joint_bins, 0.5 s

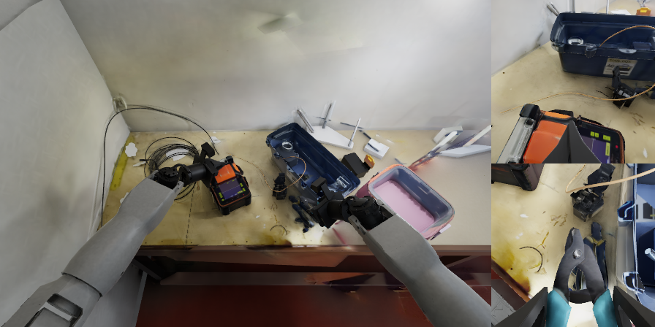R joints 1 -34 24 101 -13 -47 19, 521 -167 170, 47 37 -80, 63 -77 2, 55. L joints 18 34 -33 -78 26 9 32, 663 148 215, 57 -71 -41, -78 -62 0, 0. Torso joints -122. Base. Head 0 54. Camera 162 60 913, 59 1 -81, 0 -100 -1

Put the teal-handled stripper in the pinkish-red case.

146 103 85 145 94 113 121 41 128 128 128 128 128 128 128 0 128 128 128 128 128 128
